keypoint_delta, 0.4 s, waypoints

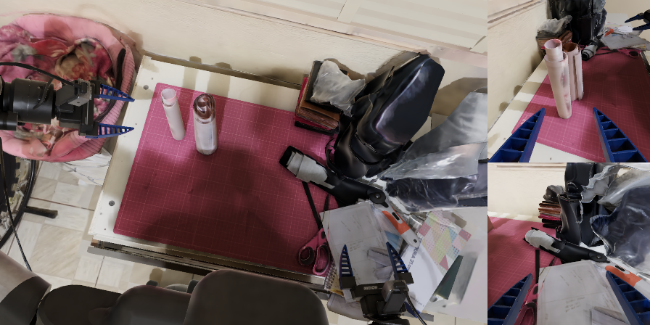R 366 864 28, -6 28 96, 100 -2 7, 102. L -208 786 328, 91 41 6, 6 0 -100, 66. Camera 980, 7 96 27, 100 -8 0

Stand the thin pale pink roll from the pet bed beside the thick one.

done
